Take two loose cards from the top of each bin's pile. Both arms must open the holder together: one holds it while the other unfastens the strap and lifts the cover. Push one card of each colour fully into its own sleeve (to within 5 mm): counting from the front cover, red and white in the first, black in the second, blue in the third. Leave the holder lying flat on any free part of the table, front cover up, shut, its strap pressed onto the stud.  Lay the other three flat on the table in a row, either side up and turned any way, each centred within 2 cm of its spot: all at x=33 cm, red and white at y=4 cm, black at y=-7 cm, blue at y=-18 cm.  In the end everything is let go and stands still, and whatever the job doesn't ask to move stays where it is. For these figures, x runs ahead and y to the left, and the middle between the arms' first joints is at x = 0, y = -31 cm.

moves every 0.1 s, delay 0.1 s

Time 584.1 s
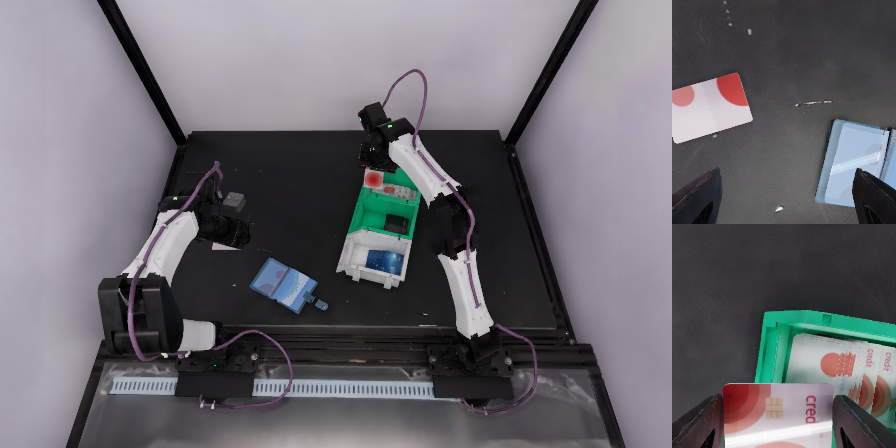C559 R527707426496591541598511486052 L430710371518594528595491470066

R517515506497510496500
R516516506497509496500
R516522504496509496500
R516523503495508496500
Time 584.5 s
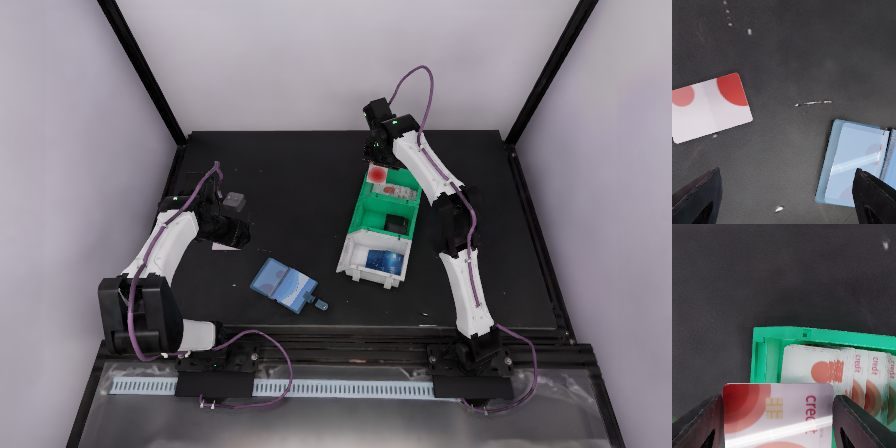C559 R530705428497590543597513479052 L430710371518594528595491470066

R515523504495508496500
R514523504495507495500
R510523503496506495500
R508523500495504495500
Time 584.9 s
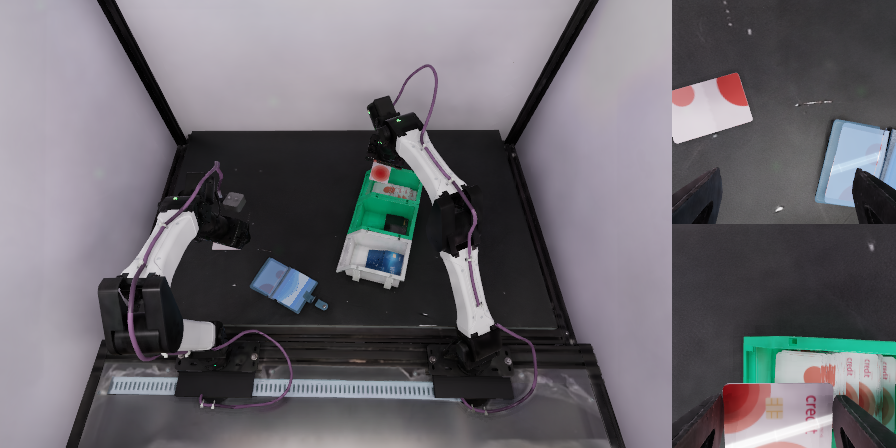C559 R532705429499590543596514474052 L430710371518594528595491470066

R507523499495503495500
R506523499495503495500
R506523499495503495500
R505521499495502495500
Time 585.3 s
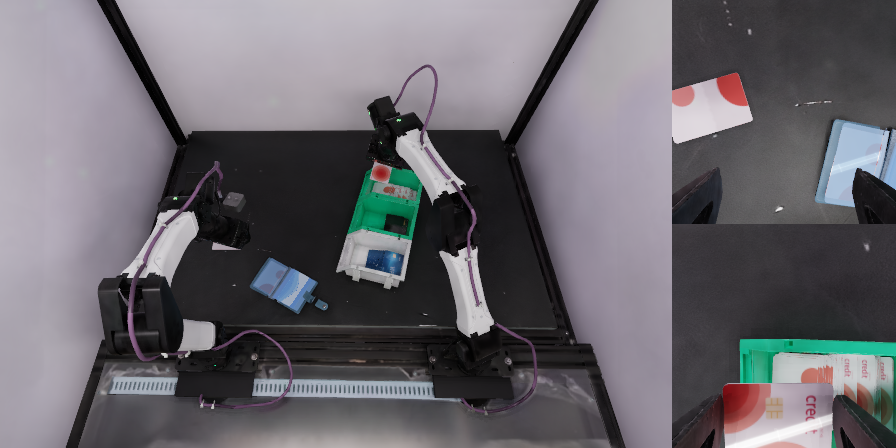C559 R533707430501591542595512473052 L430710371518594528595491470066

R504515499497501497500
R502504499
R500496500
R500496500
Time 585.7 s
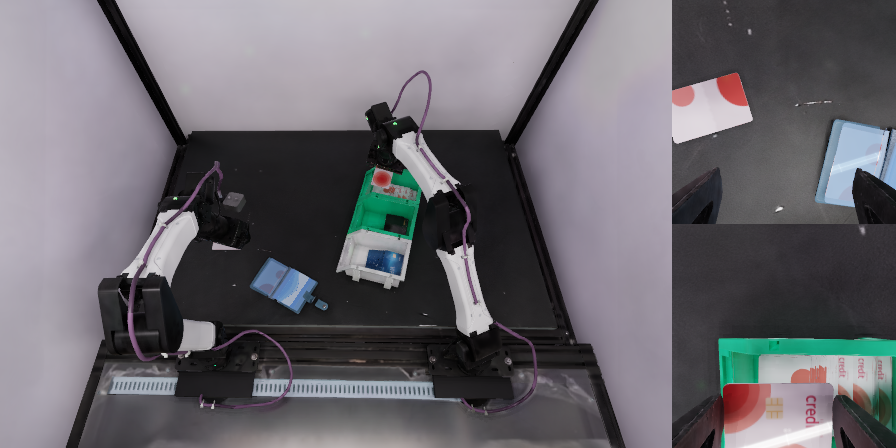C559 R534712429504592539595508471052 L430710371518594528595491470066

R500496500
R500496500
R499496500
R499495500
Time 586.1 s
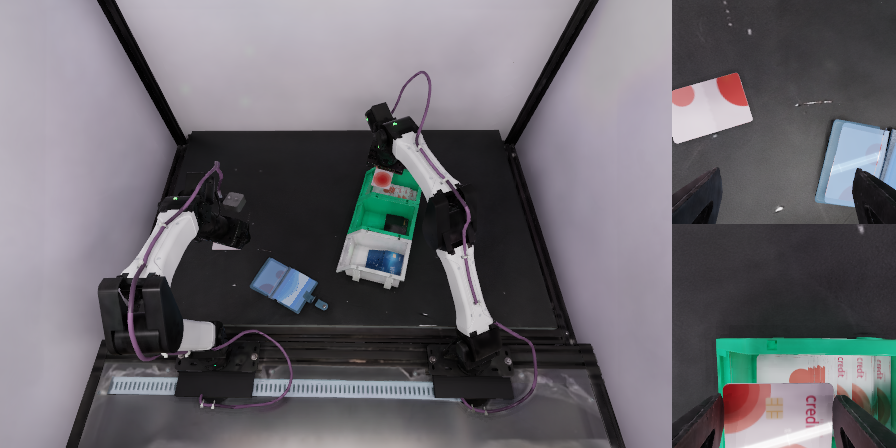C559 R534712429505592538595507471052 L430710371518594528595491470066

R499493501
R499492501
R498490502
R499491502
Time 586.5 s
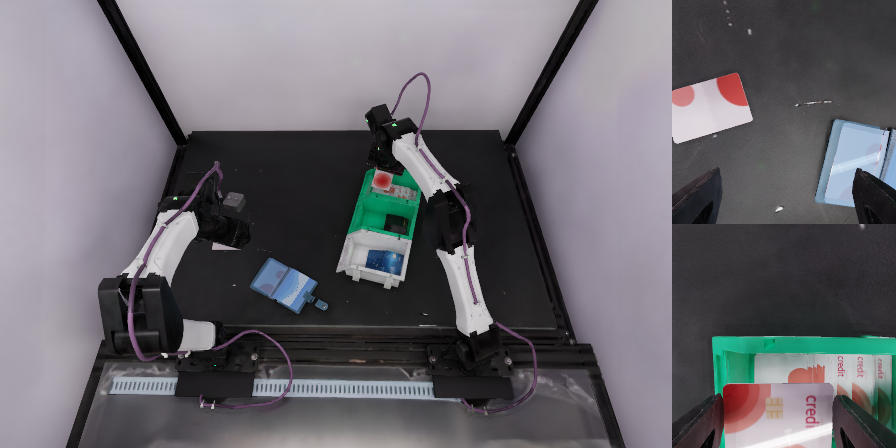C559 R534712429505592538595507471052 L430710371518594528595491470066

R499493501
R499496501
hold
hold
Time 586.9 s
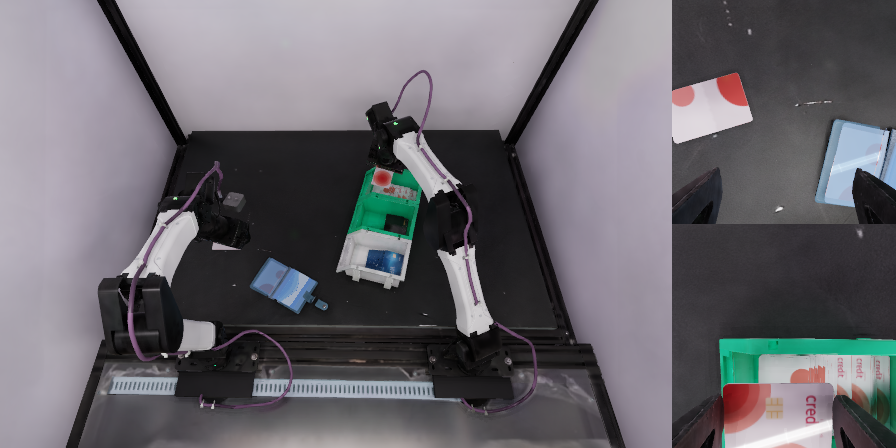C559 R534711429504592540595508471052 L430710371518594528595491470066

hold
R499511500497500499500
R500522500495500498500
R500532500493500498500
R501547498490500497500
R502558496488500496500
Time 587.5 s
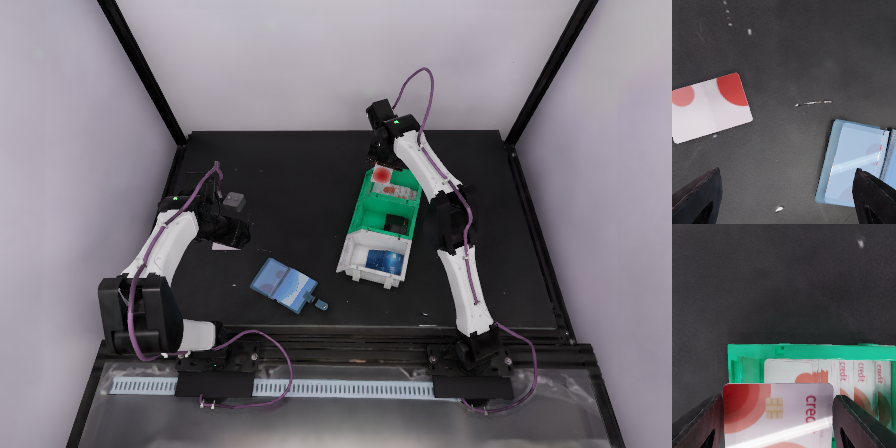C559 R534710430504591541595509471052 L430710371518594528595491470066

R502559496488500496500
R502549496490500497500
R502542496491500497500
R501538497492500498500
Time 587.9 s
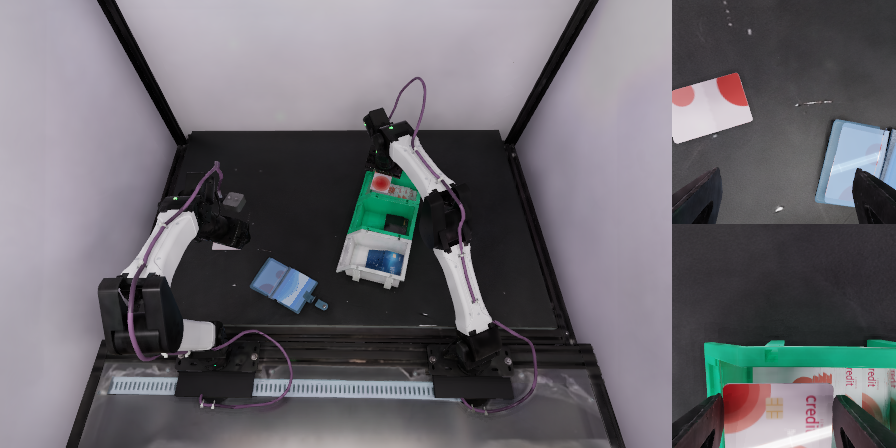C559 R534719430506593535596505471052 L430710371518594528595491470066

R501537497492500498500
R501536496492500498500
R502535495492500498500
R502535495492500498500
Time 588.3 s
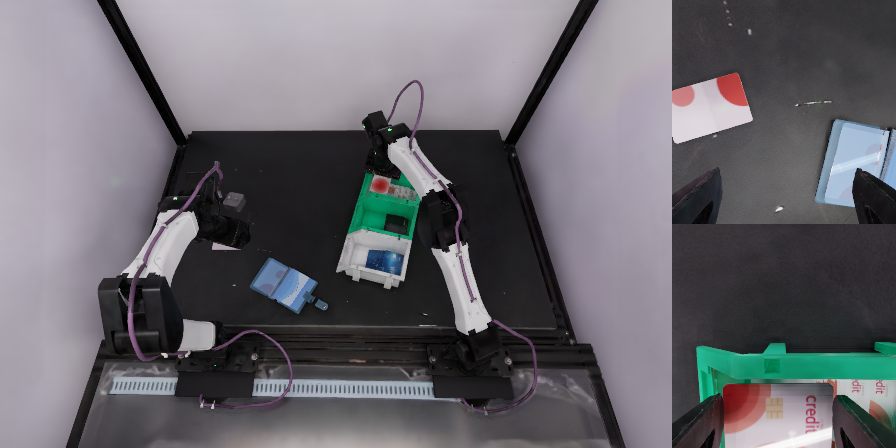C559 R534722430506594534596504471052 L430710371518594528595491470066

R502535495492500498500
R502536495492500498500
R502534494492500498500
R502531494492500498500
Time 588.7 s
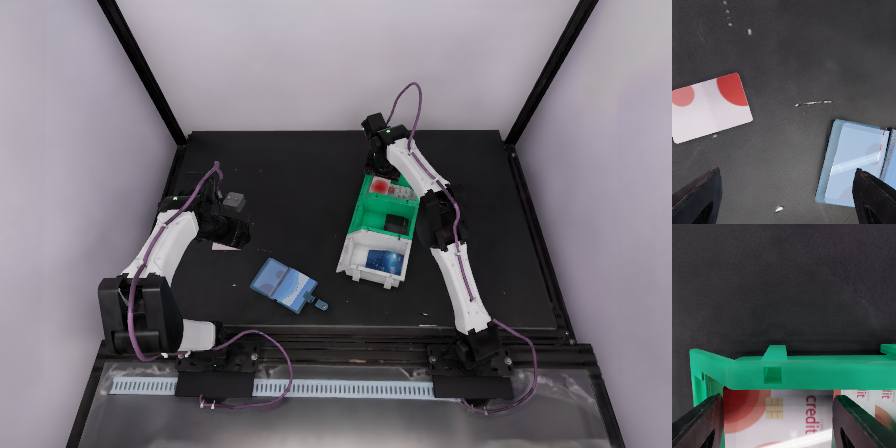C559 R534725431507594533596503471052 L430710371518594528595491470066

R502528494493500498500
R502527493493500498500
R503527492492500498500
R503527492492500498500
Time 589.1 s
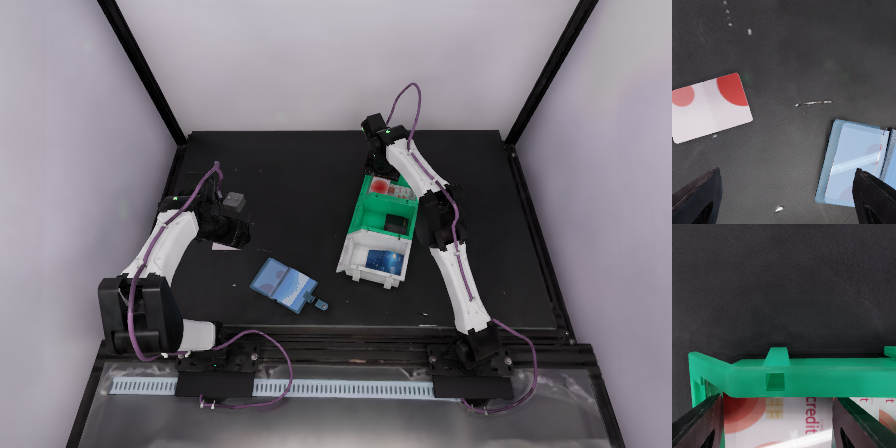C559 R533725431507594533596503471052 L430710371518594528595491470066

R503525492493500498500
R503518493495500499500
R502507496
R501502498
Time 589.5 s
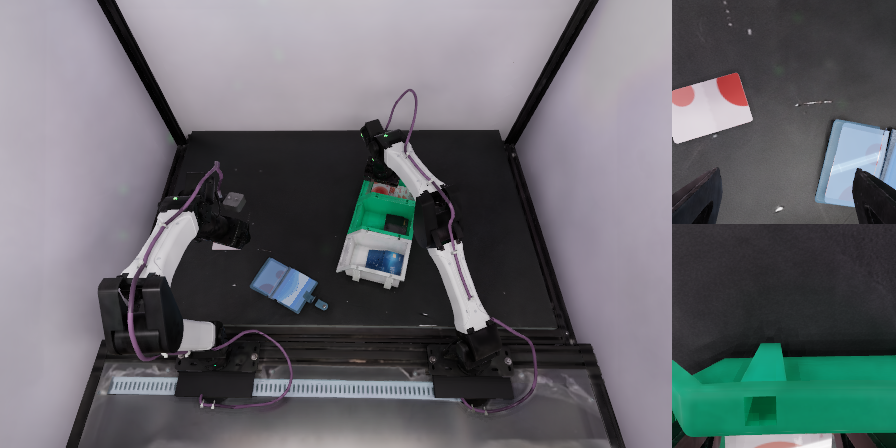C559 R534732429508596527596500471052 L430710371518594528595491470066

hold
hold
hold
R499497500
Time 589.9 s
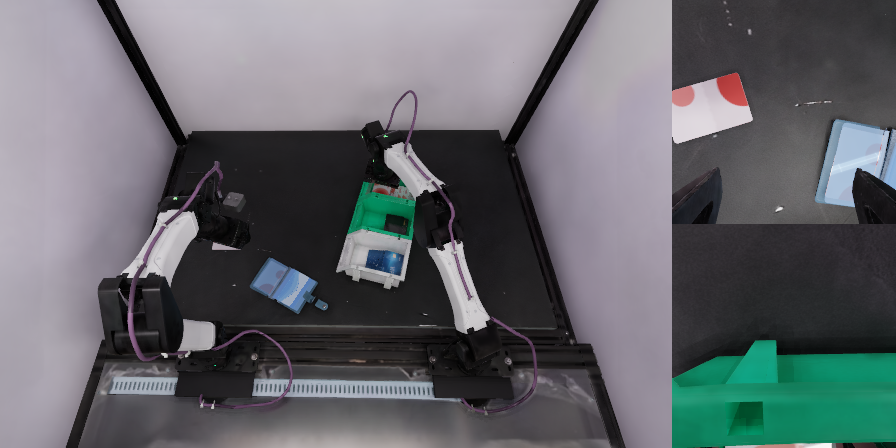C559 R534733429508596526596500471052 L430710371518594528595491470066

R499496502
R499495502
R498493504
R498493503
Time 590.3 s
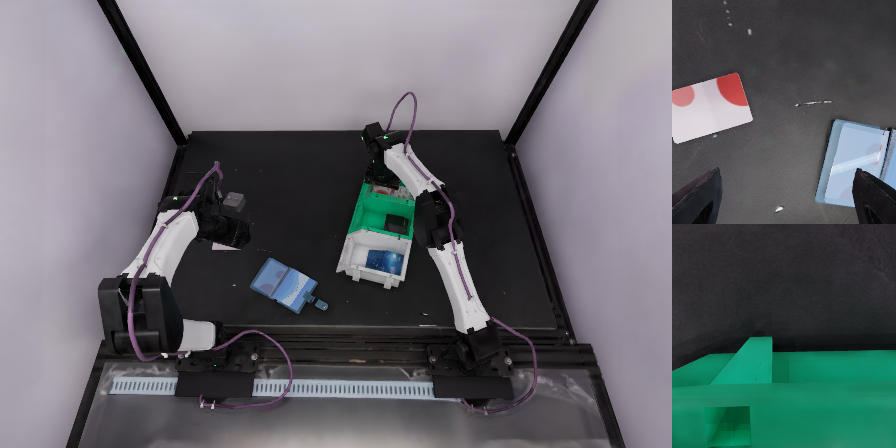C559 R535733428509596525596499471052 L430710371518594528595491470066

R499493503
R499493502
R499494502
R499494501
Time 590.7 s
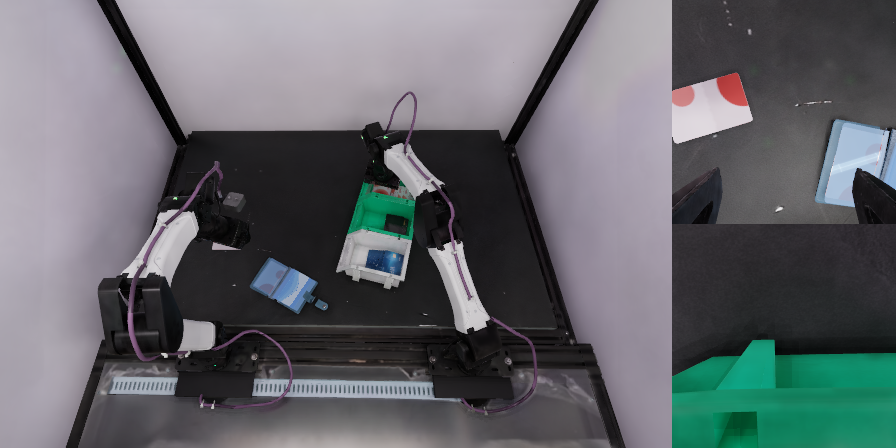C559 R534733429508596526596500471052 L430710371518594528595491470066

R499494501
R499494501
R500495501
R500495501
R500496501
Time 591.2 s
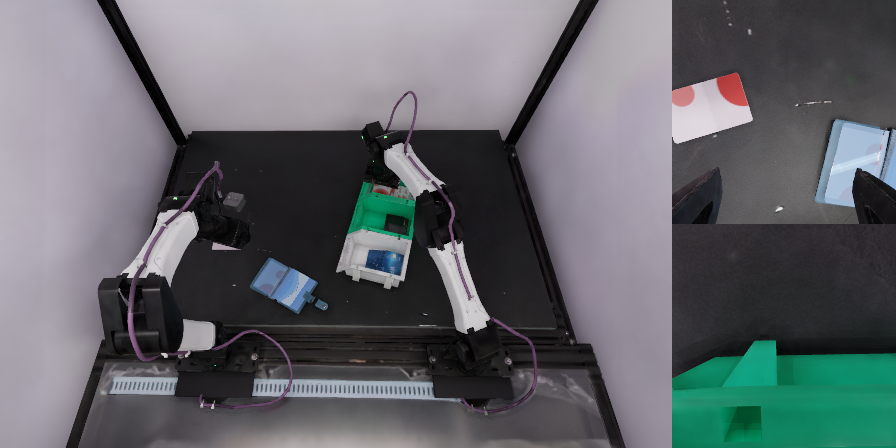C559 R534732429508596527596500471052 L430710371518594528595491470066

hold
hold
hold
R500500500500500500514
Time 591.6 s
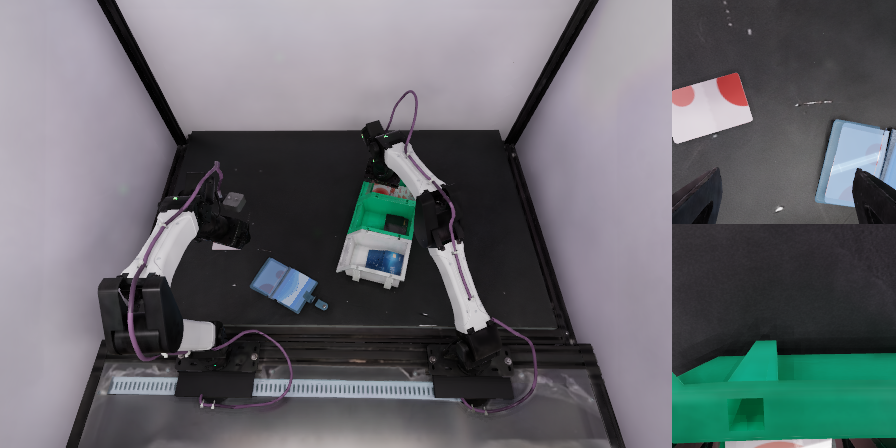C559 R534732429508596527596500471052 L430710371518594528595491470066

R500501500500500500505
hold
hold
hold
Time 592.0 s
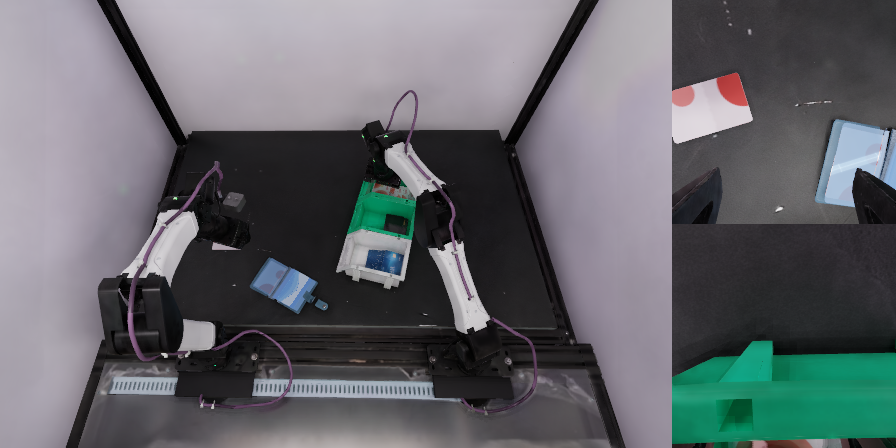C559 R535732429508596527596500471058 L430710371518594528595491470066

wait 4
R501494500
R501488500
R502480499
R502473497
R502469488500500498500
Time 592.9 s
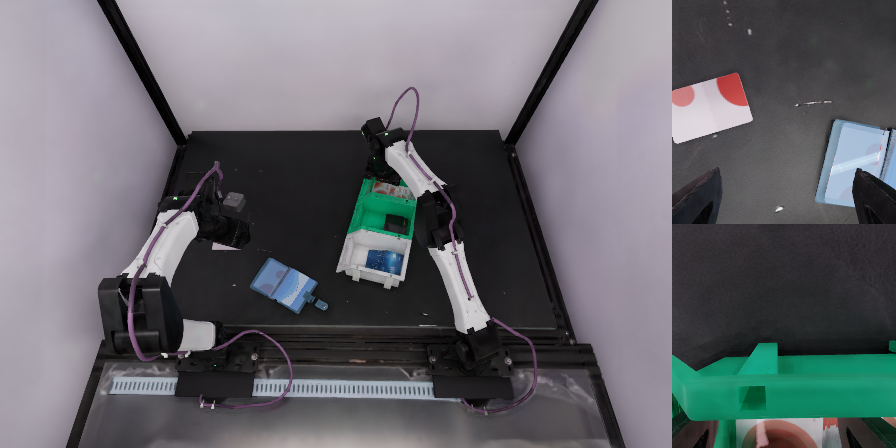C559 R534727430507595530596502471058 L430710371518594528595491470066

R502466480500500496500
R501461474501500494506
R502459473502501493506
R499474479501501493505
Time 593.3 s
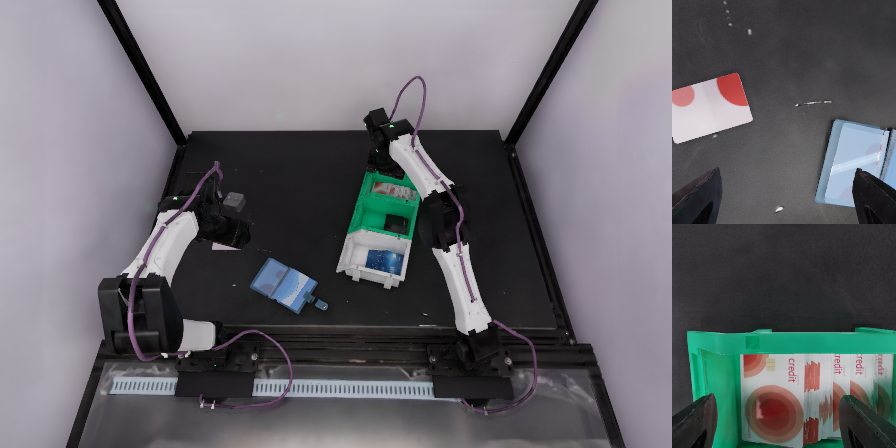C559 R535714426508594533596502471063 L430710371518594528595491470066

R499493484498501494500
R502509490496501494500
R506516492495501495500
R505515494495501495500
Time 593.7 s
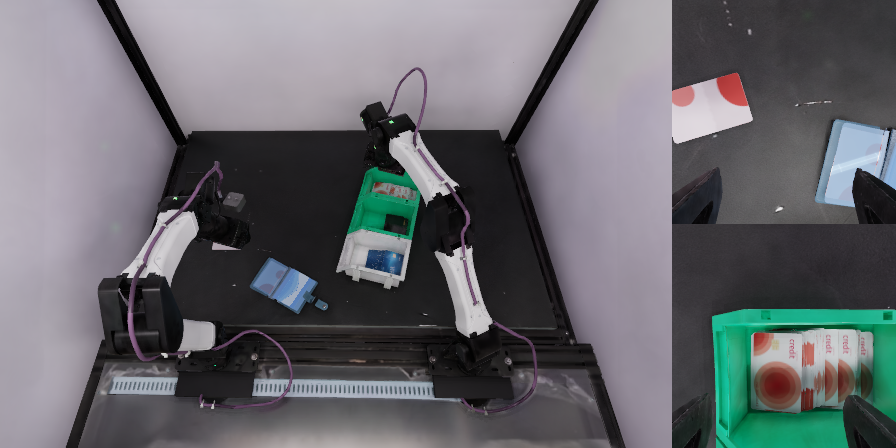C559 R533708424509593535596502471064 L430710371518594528595491470066

R505515494496501495500
R504513496496501496500
R502513497497501497500
R500512497497500498500
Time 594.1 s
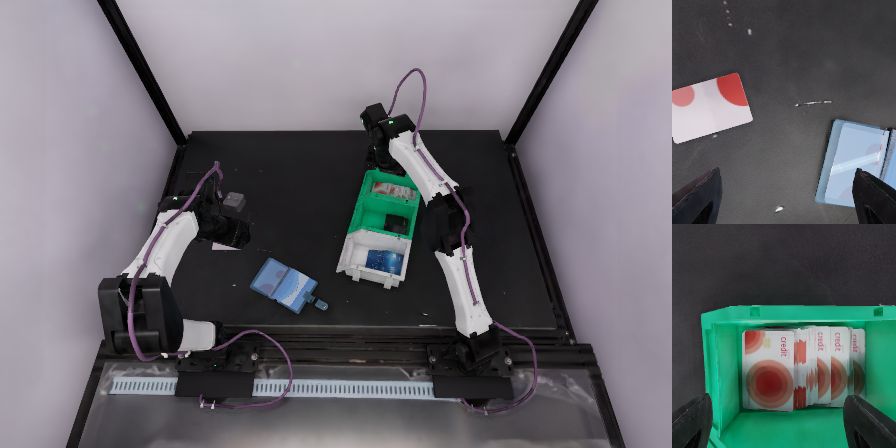C559 R535709423512593534595499470064 L430710371518594528595491470066

R499511499
R498511499
R499509499
R499504499
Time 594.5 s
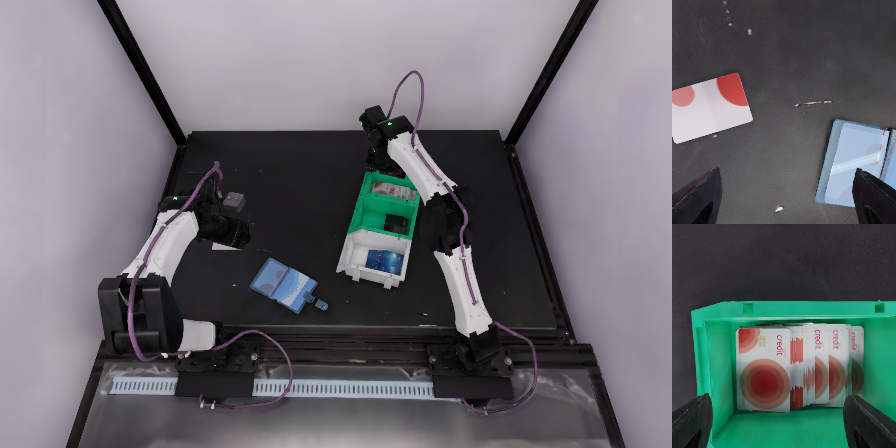C559 R535712423513594532595497470064 L430710371518594528595491470066

hold
R499498500
R499497501
R499497501
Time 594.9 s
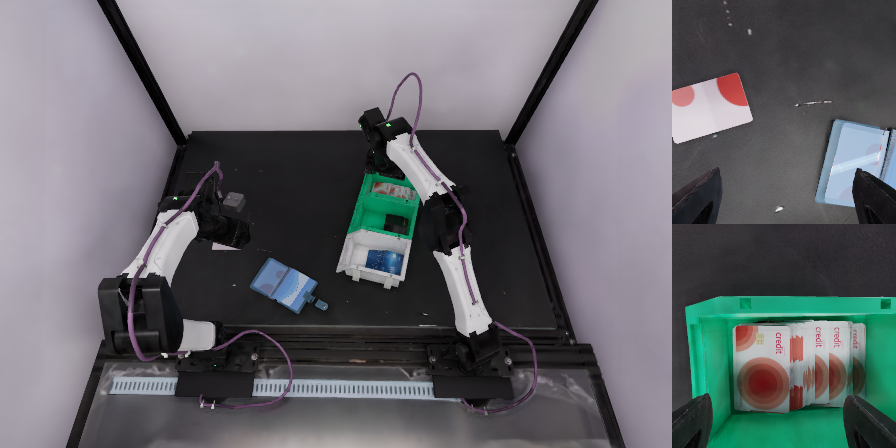C559 R535712422514594531595496470064 L430710371518594528595491470066

R499497501
R499497501
R499497501
R499497501
R499497501
R499497501
R499497501
R499497501
R493491489503495502494
R487485477505490503494
R482477467507486504500
R474461471513483507493
R471457476517481509493
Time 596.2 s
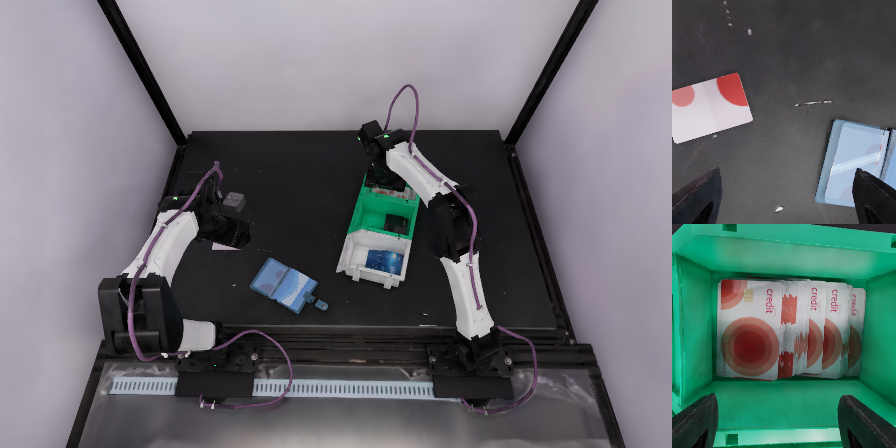C559 R532713411511595531598495480056 L430710371518594528595491470066

R474465477515482509495
R475476475513481508493
R474483474512481507493
R475486474511482507500
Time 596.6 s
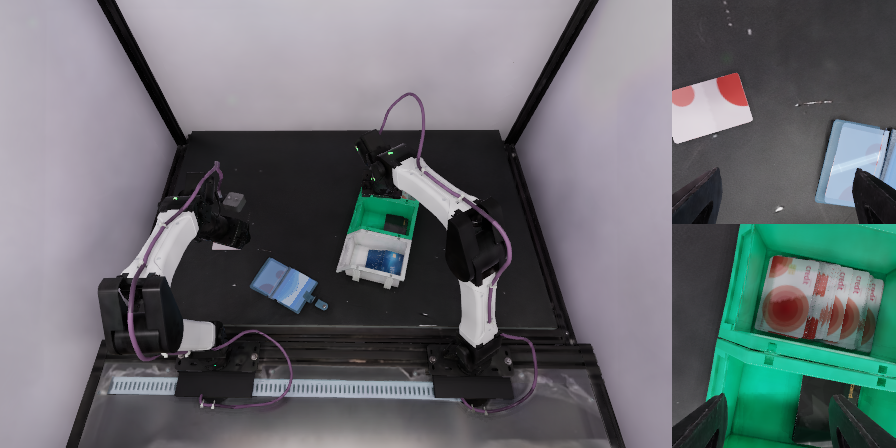C559 R527706400500591541600502497045 L430710371518594528595491470066

R473486472512481507493
R472485472512481508494
R475487474512482507500
R473487473512482508493
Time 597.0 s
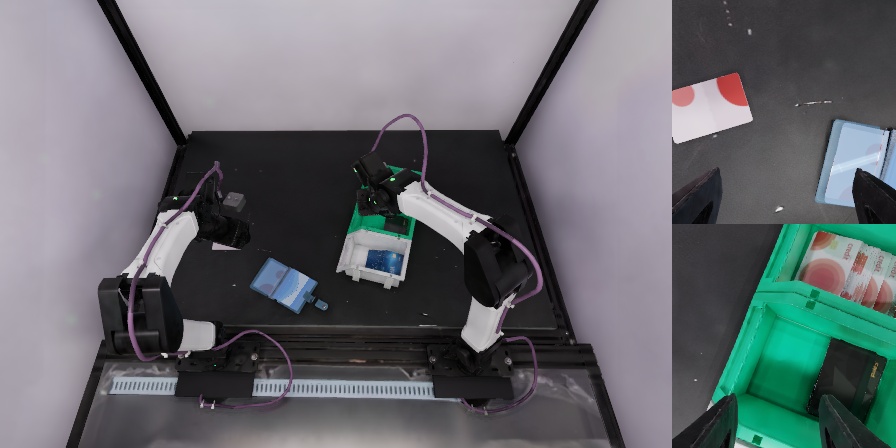C559 R520705388488588547599505515039 L430710371518594528595491470066

R473488472512481508493
R474489473511482507500
R473488471511481508493 L513501502
R472488471511481508494 L526501505
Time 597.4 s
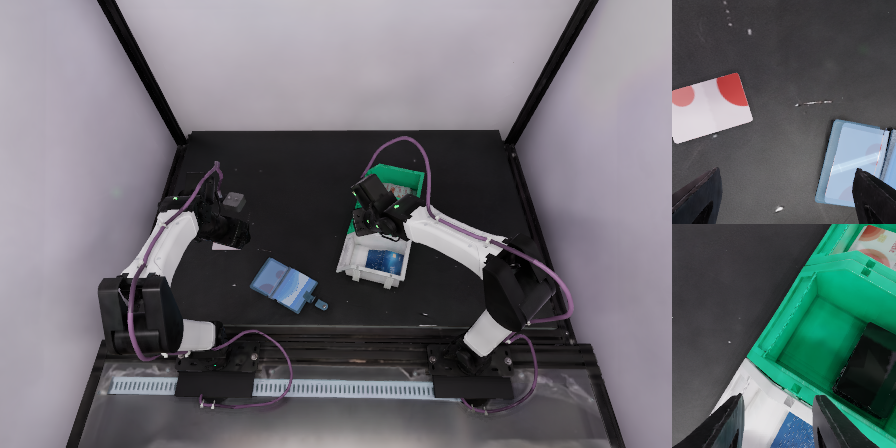C559 R514705377476583550594507532030 L430710371518594528595491470066

R475490471510482507500 L532501507
R475489472510483507493 L538501511
R475489473510483507493 L538499514501496500500
R475490472510483507495 L542497518502495500500
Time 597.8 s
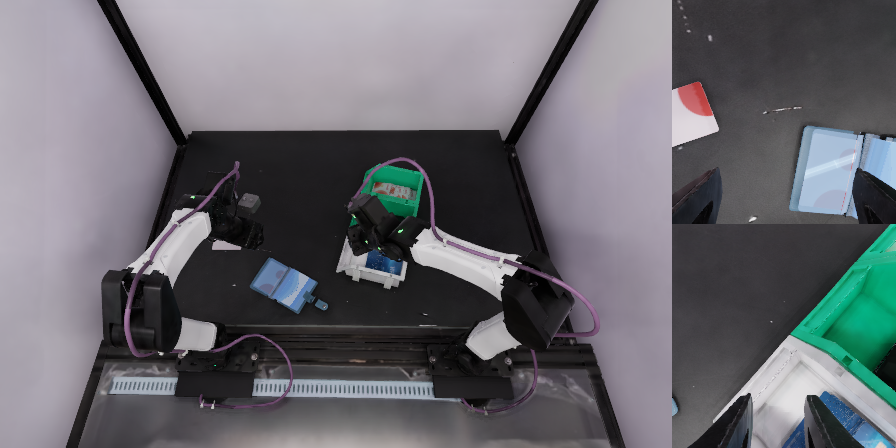C559 R509704367465578551587508548020 L442711371519595525594490466066

R480491480508487507500 L532495517503495499500
R480492480508487507493 L531495517503494499500
R480495479509487507494 L533496517502494500500
R478497473509484507500 L541496518502495500500
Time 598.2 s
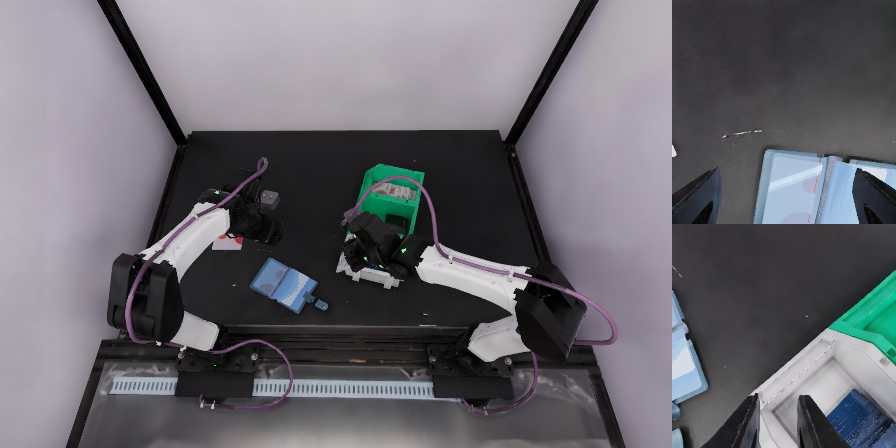C559 R504705359456574550580508559014 L453711374519595525594490468066

R481495479508487506500 L536496515502496500500
R481497483508488507500 L534497515503495499500
R480501483508489507500 L534496515503494499500
R479508478508488507500 L542496518503495499500
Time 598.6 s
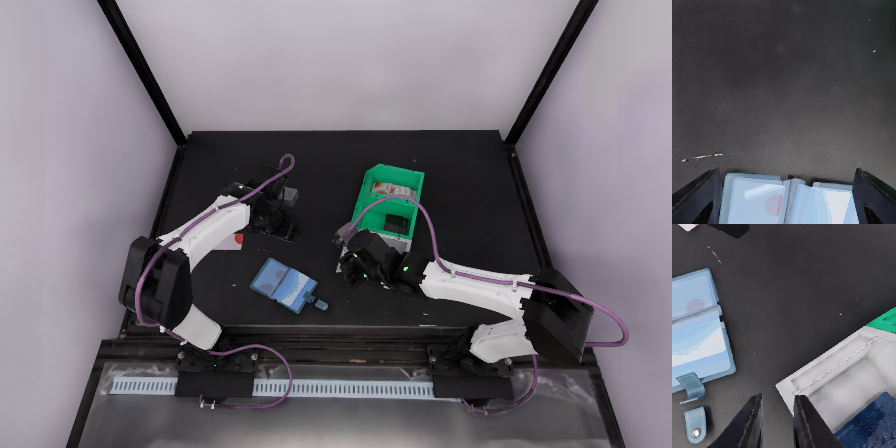C559 R500707351448571548572506569014 L464711377519595525594489468066

R482504483506490506500 L536496515503496499500
R482504486507491507493 L536497515503496499500
R482507487508491507493 L535496514503495500500
R481516481508489507500 L543496516503496500500
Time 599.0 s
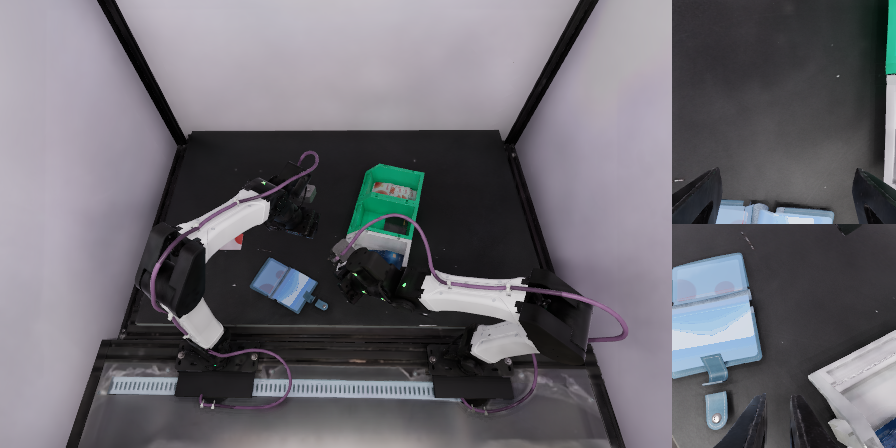C559 R496712344441567545564505577004 L476712380520595525594488469066

R484513486506492505500 L536497512502497500500
R483514488507492505496 L534499510501497500500
R481513488507492507500 L533499511501496500500
R480519483508490507500 L541498513501496500500
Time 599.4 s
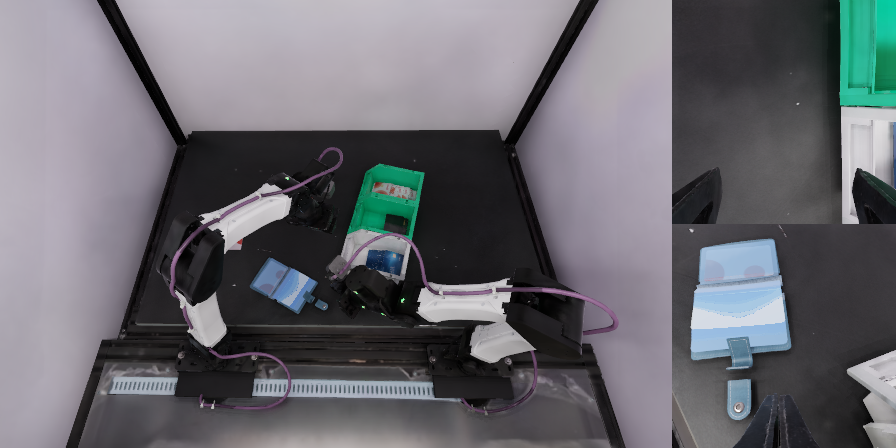C559 R493718337436564541556504583000 L488711383521594526594487468066

R484516487506492505500 L533499509501497501500
R486503495506495506500 L534500506500497501500
R488491503505499507500 L532500507500496502500
R490490505504500506500 L539499510500496501500
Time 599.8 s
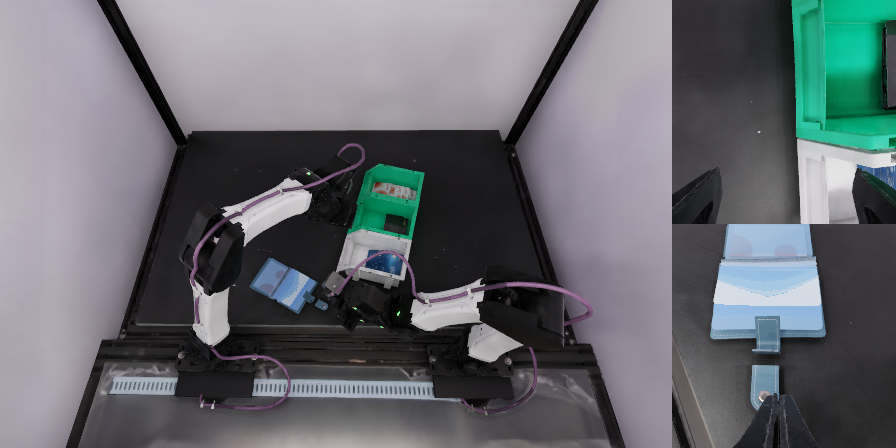C559 R491724333432562538550502586000 L500711386522594526594486469066

R494495503503500503500 L532501506500497502500
R496498503 L531503503499497502500
R496498502 L531502504499497503500
R497499502 L537500508500497502500
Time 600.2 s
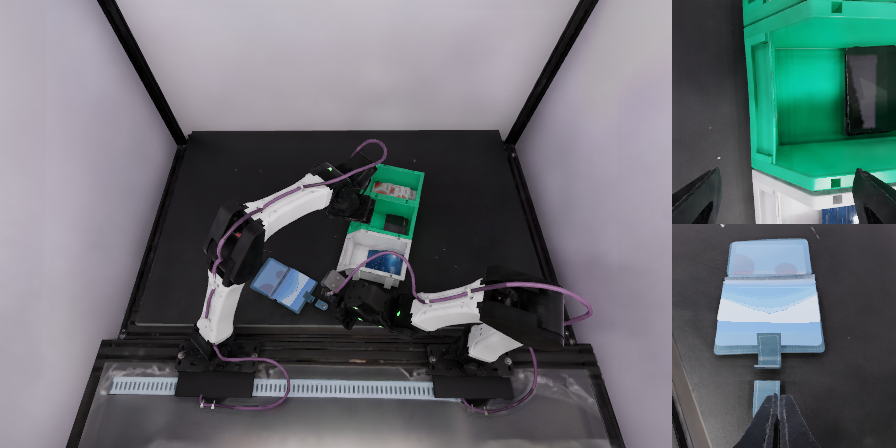C559 R490722334430560540551502586000 L512711389523594526594485469066

R498500501 L531501506500497502500
L524504501499497503500
L517503500499497504500
L517501502500497503500
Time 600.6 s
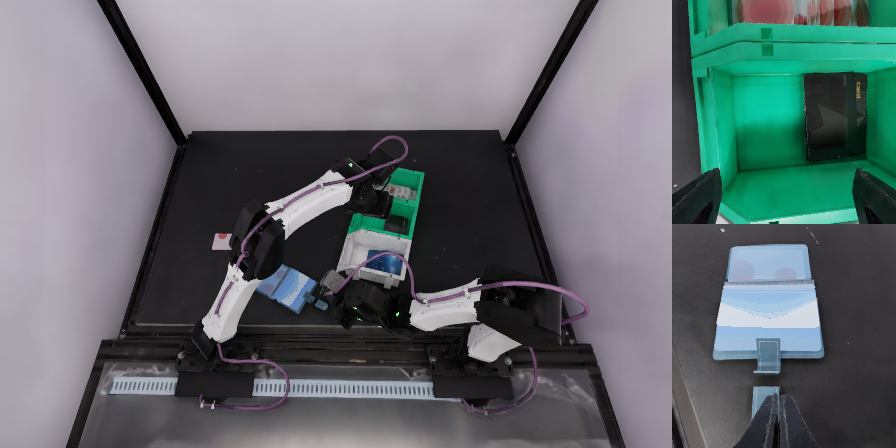C559 R489722334430559540550501586000 L523712391524593526594485470066

L515502501500498503500
L512503499500498503500
L509503499500498503500
L507503499500498503500
